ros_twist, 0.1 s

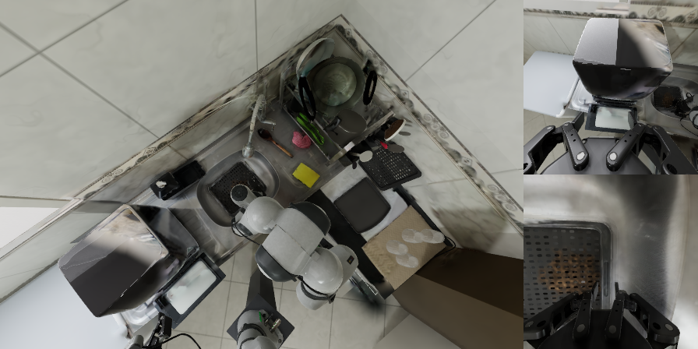R 410 -215 65, -9 1 -100, -99 13 9, 38. L 352 269 543, 51 3 -86, 1 -100 -3, 90. Camera 325 -225 1315, 11 -12 -99, -75 -66 0

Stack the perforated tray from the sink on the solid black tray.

right_twist: {linear: {x: 0.000, y: -0.002, z: -0.028}, angular: {x: 0.00, y: 0.00, z: 0.00}}
right_gripper: {position: 0.038}
left_twist: {linear: {x: 0.000, y: 0.000, z: 0.000}, angular: {x: 0.00, y: 0.00, z: 0.00}}
left_gripper: {position: 0.090}
